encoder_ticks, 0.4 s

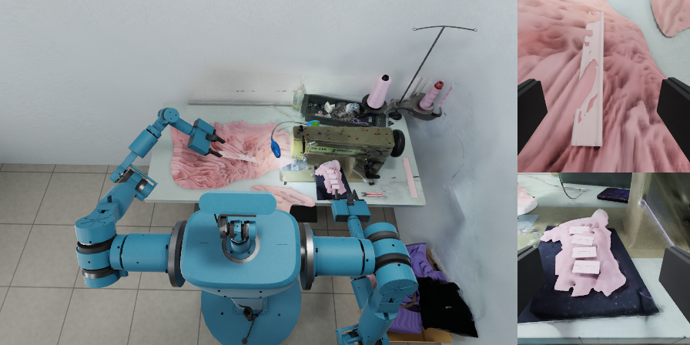R joints 68 -89 75 115 -31 -31 -152, 373 -419 95, 92 -1 -40, 0 -100 1, 72. L joints -135 -81 132 -67 -74 77 66, 576 149 128, -8 -71 -70, -99 12 -1, 69. Camera -191 -48 1340, 47 1 -88, 2 -100 0
2825,1031,2901,3360,1692,1697,320,72,516,1128,3549,1283,1203,2926,2796,69

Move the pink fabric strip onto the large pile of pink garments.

done
